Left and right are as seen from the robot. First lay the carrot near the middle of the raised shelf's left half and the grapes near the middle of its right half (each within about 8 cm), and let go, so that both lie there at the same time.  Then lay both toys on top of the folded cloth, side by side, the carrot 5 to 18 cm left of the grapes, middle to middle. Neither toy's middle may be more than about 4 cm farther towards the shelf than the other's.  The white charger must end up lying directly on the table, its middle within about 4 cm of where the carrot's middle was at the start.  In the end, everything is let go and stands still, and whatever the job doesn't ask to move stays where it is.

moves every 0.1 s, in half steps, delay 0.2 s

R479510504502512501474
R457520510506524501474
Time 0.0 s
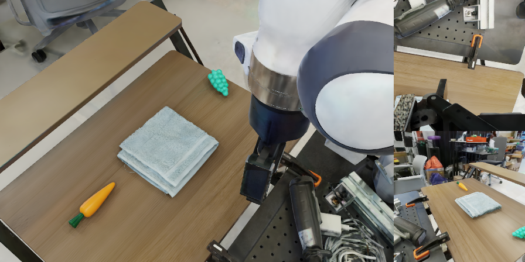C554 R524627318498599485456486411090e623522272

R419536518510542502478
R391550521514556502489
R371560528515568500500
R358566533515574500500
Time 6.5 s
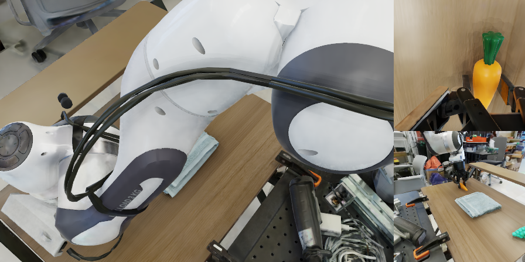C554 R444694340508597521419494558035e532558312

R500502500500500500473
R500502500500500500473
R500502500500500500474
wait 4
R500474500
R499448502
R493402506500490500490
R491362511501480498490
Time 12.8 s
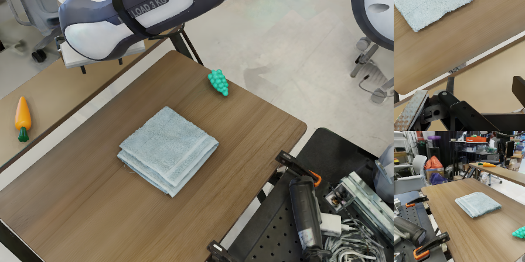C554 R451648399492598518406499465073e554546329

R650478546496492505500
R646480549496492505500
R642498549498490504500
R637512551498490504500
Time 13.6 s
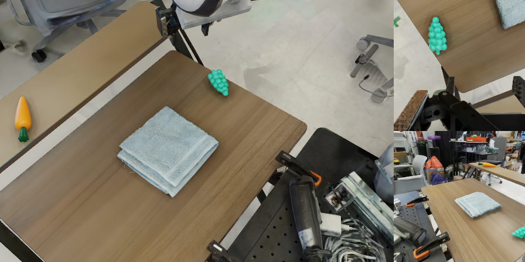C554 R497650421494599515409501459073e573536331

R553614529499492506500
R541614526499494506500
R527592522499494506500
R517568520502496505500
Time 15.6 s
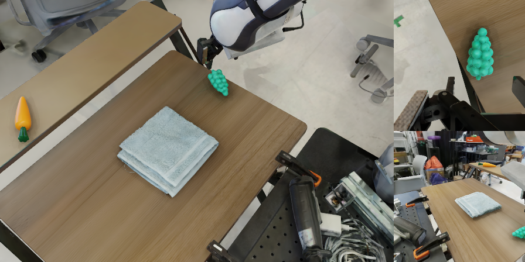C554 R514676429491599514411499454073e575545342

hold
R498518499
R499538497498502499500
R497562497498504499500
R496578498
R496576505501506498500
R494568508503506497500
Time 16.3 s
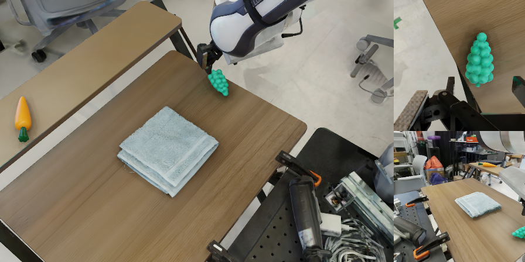C554 R514681428491599512411497454073e574547344

R493554512503506497500
R492544514503504497500
R494526515503504497500
R496514516504504495500
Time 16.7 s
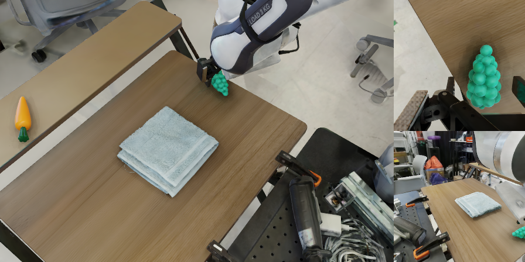C554 R514691427490599512411496455073e572552347

R497504512504502495500
R498500510504502495500
R497498507502502494500
R499500508502502494500
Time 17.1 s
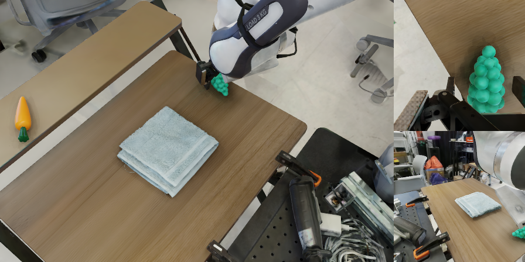C554 R513694428490599512411496455073e571555349

R500500504
hold
R504502500
R504502500
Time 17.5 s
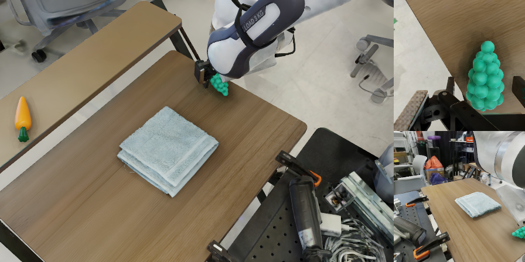C554 R512694429491599513410498456073e570555348

R504502500
hold
hold
hold
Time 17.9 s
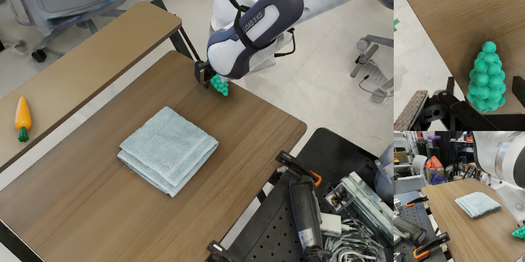C554 R513694429492599513410499456073e570555348

hold
R500498500500500500460
R500498500500500500460
R498498499499500502460
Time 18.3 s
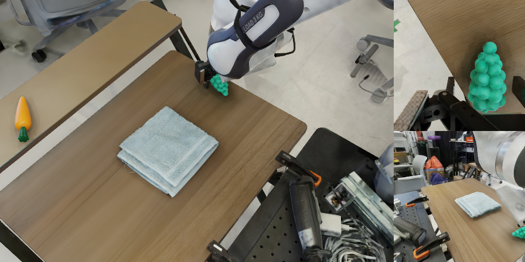C554 R513694429492599513410499456071e570555348

R498500499499500502460
R499500497499500502460
R499500497499500502460
R499500497499500502460
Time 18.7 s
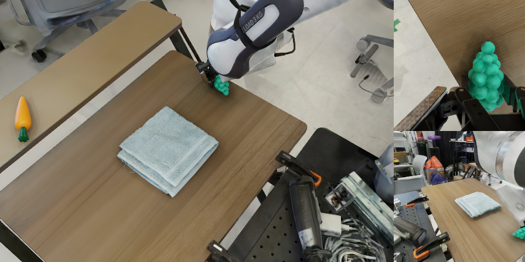C554 R513694429492599513410499456043e570555348

R499500497499500502460
hold
hold
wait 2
R500474500
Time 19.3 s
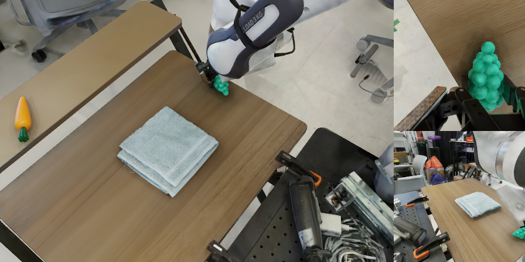C554 R513694429492599513410499456043e570555348

R500448500
R489404500
R482366497
R466338494
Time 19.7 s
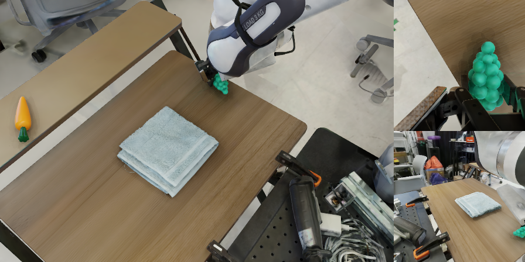C554 R512692429491599513410498457043e571554348

R454324491499496497490
R437328491
R423338491499494497490
R397366493499494497490
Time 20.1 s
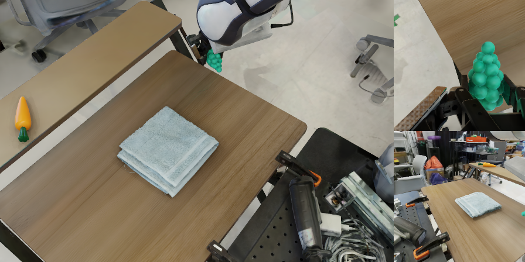C554 R506670430491599513410498456043e572545341

R376392495
R352432500498496499490
R337464505
R323496512499498502490
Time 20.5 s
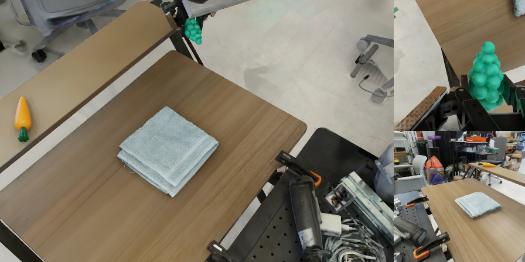C554 R492649429492599514412499453043e569542336

R318516519
R333542525500498500490
R349556529
R396572530
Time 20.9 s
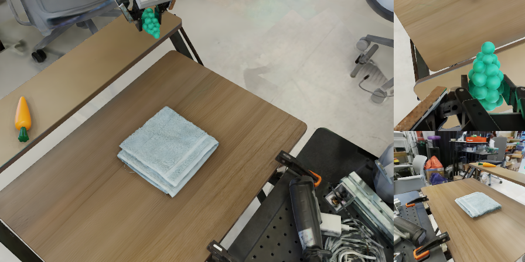C554 R468645427490599512413497451043e559551338

R437578530506500496490
R469570526506500496490
R485556520506502496490
R489528517506502496490
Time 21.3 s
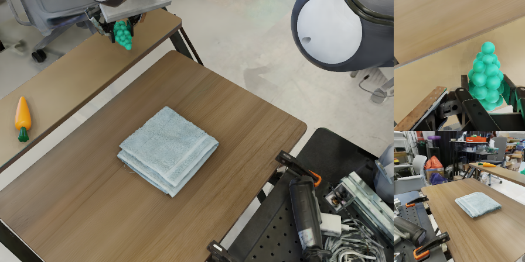C554 R454656429490599510413496451043e548568342

R486508512507500499490
R487498510507500499490
R489500506508500497490
R490498504508500497490
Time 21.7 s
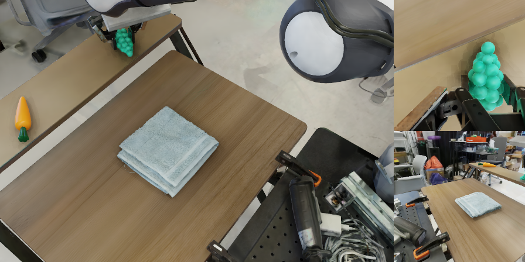C554 R454661430490599510413496451043e547573343

R490500504508500497490
R490500504505500498490
R492500503
R496500505
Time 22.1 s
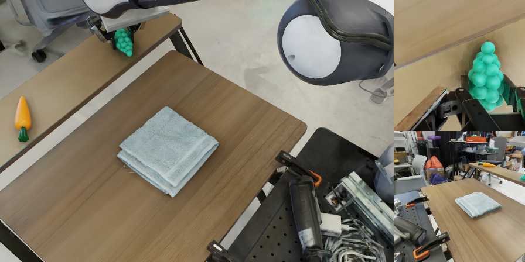C554 R453661430491599511413498451043e546573343

R500500504
R503500503
hold
hold
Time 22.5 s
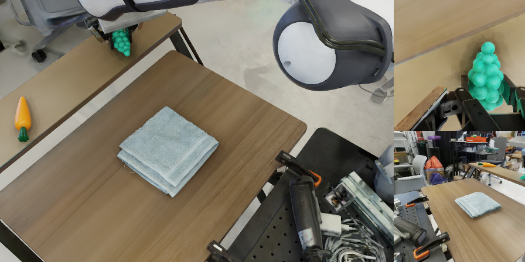C554 R452661431491599513413499451043e545574342

hold
hold
R501500498500500500522
R501500498500500500522
R501500498500500500522
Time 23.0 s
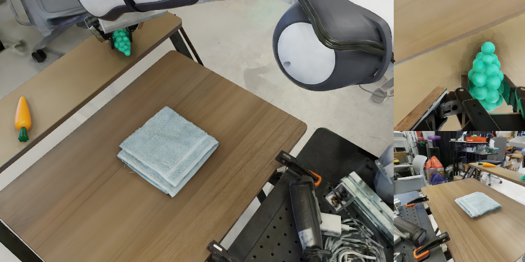C554 R452661431491599513413499451043e545574342

R501498498500500500514
R501496498
R502492496
R502468490
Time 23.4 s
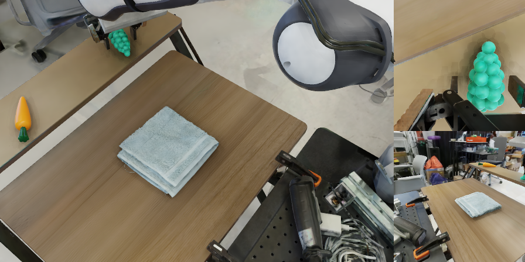C554 R452661431491599513413499451065e545574342

R502444486
R487420453500502500500
R475406422500504500500
R456416377498508499500
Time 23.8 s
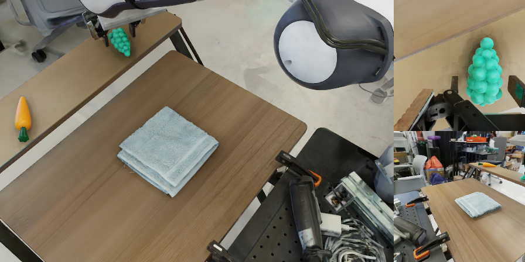C554 R451658432490599514413498452064e545573342

R446430351498512499500
R441450338498514499500
R439466342500516500500
R437480356502514501500
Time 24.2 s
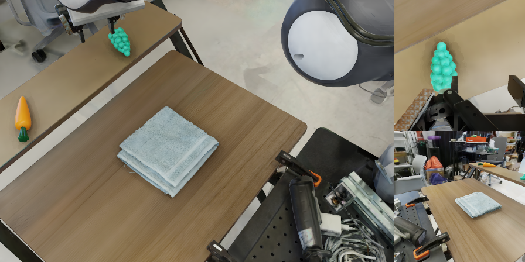C554 R441646417488598515411496455064e544564335

R436490369503514499500
R432500378503514499500
R427504384504514502500
R425508394504512502500
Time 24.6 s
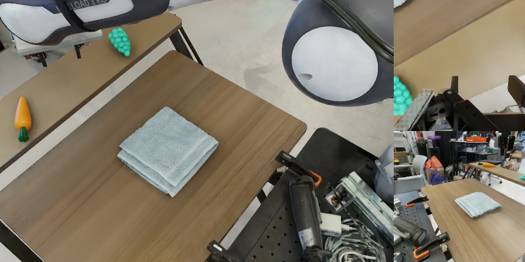C554 R427642394488598516408494462064e539559326

R423514404504512502500
R434514431504510502500
R447514451503508499500
R470510479501506498500
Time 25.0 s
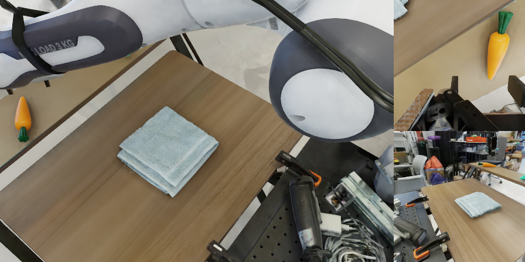C554 R415643376487598517406493467064e534560319

R486506498
R497502507
R501500509
hold
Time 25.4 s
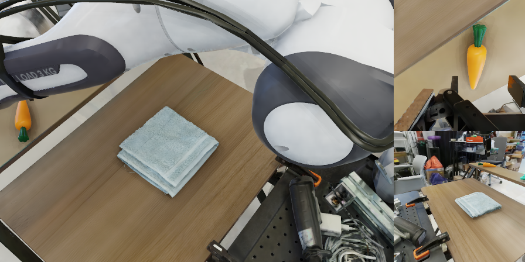C554 R410645371486597518405492469064e531564316

hold
hold
hold
hold
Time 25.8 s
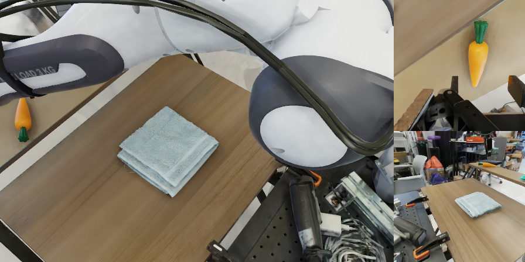C554 R410644372487597519405493470064e530566317

hold
hold
hold
hold
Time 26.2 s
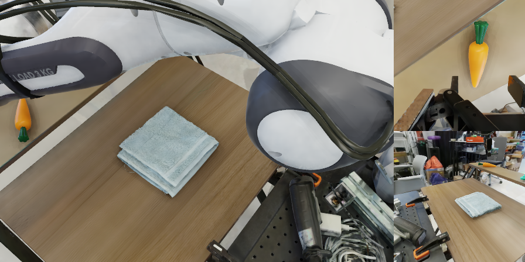C554 R410645372488597519405494470064e530567316

hold
R501518498
R499538497
R497562497
R494578498
R491576501
R490566504
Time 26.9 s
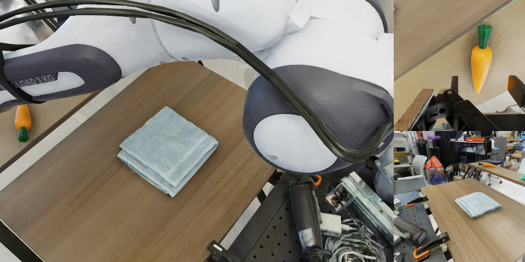C554 R411649372489598518405495470064e529568317

R489552506
R486540507
R487524505
R486512503
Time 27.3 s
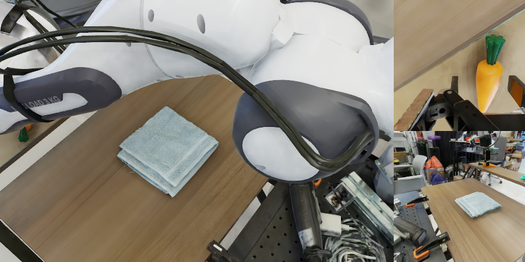C554 R411660372490598518405496470064e527573317

R486502503
R488498502
R488498502
R491500501
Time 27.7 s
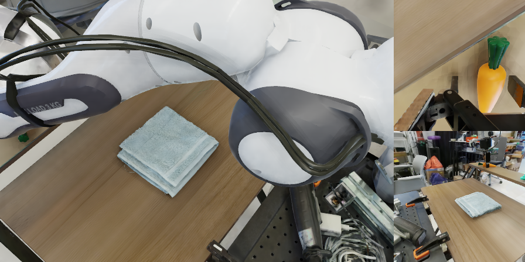C554 R410662373490598518405496470064e527575317

R493502501
R496502500
hold
hold
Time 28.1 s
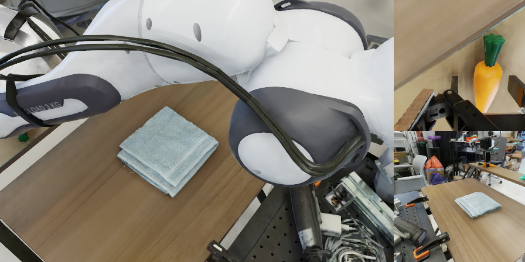C554 R409662373488598518405494470064e527575317

hold
hold
R503500499501500498460
R503500499501500498460
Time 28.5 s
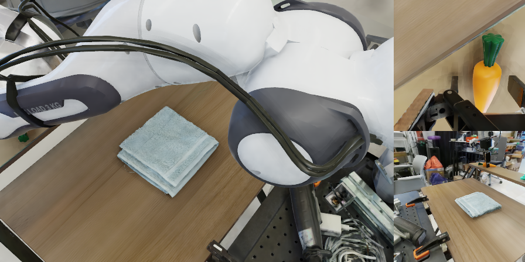C554 R409662373488597518405494470064e527575317

R503500499501500498460
R503500499500500500460
R502500501500500500460
R502500501500500500471
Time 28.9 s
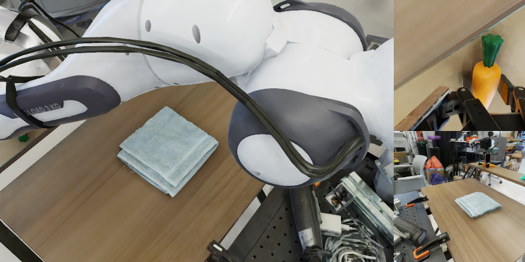C554 R409662373488597519405494470034e527575317

R502500501500500500473
R502500501500500500473
R502500501500500500473
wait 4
R504476500
R508450501
R541426496500490500490
R577410492499482497490
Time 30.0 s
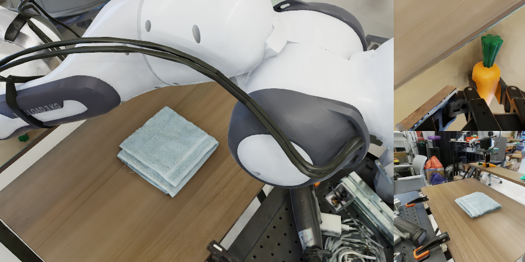C554 R408661373487597519405494470027e527574317

R626428484499470497490
R667448475497462497490
R697480462496456494490
R731528442493452486490
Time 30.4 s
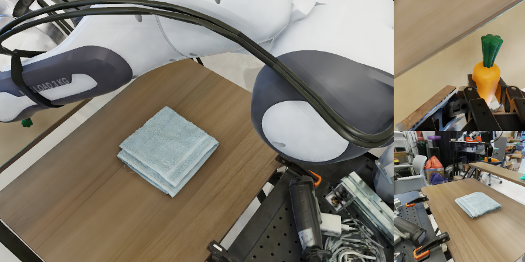C554 R413650376483596521407492463027e533562317

R755590417491450481490
R763636403488448477490
R759664397489448476490
R744664401491446481490
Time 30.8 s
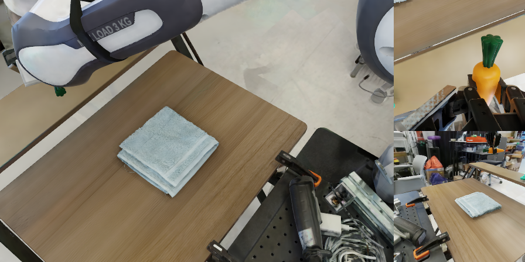C554 R432638380475595520417490446027e549542317

R699634421494450489490
R653596447499454497490
R597574467502466501490
R555568478501476503490
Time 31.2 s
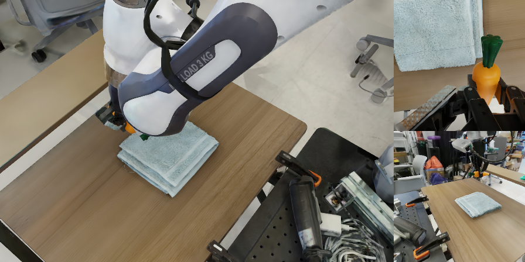C554 R466665370481598510431494428027e560534318

R520562483501484503490
R498562490500488504490
R486558496501490503490
R482554501503490503490
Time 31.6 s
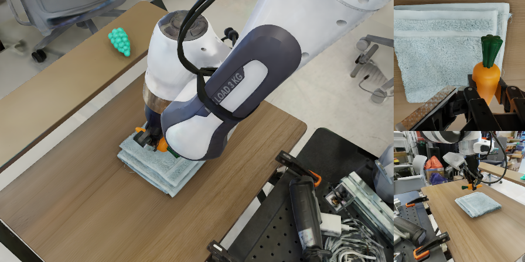C554 R478676367481598508437494422027e562534321

R481548505504490502490
R478544506504490502490
R475530507504492502490
R473516508504492502490
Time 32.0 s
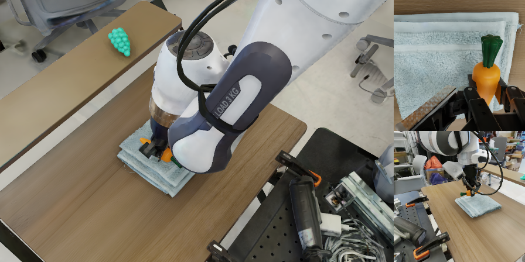C554 R479685366480598507438493422027e559538324

R471506507504492502490
R471498507504492502490
R473498508504492502490
R475498507504492502490
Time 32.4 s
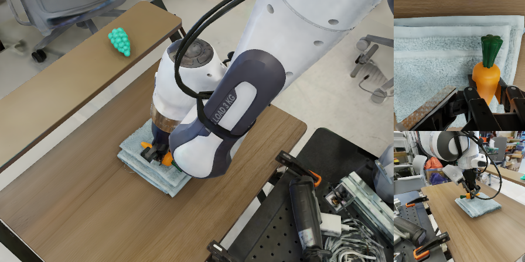C554 R479688366480598507438493422027e557540325

R481500505504492502490
R488502503
R493504501
hold
